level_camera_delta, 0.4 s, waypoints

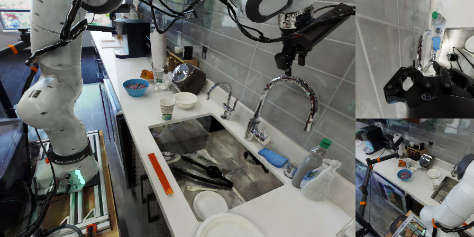R 415 213 650, 46 87 19, -77 50 -39, 57. Camera 803, 3 56 82, 100 -6 0

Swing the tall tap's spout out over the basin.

R514506512502495502499
